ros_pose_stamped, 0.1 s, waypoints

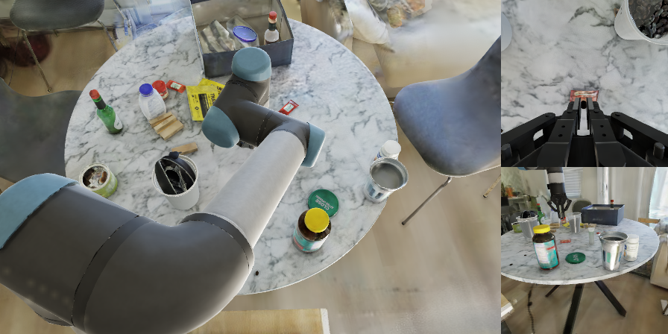R 551 -121 142, 1 0 -100, 82 -57 0, 7. Camera 60 -114 943, 46 0 -89, -1 -100 0
pose: {position: {x: 0.5513, y: -0.1207, z: 0.1425}, orientation: {x: 0.886, y: 0.464, z: 0.002, w: 0.001}}
gripper: {position: 0.0073}

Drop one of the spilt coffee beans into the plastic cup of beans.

pose: {position: {x: 0.5937, y: -0.1138, z: 0.1586}, orientation: {x: 0.886, y: 0.464, z: 0.001, w: 0.001}}
gripper: {position: 0.0000}
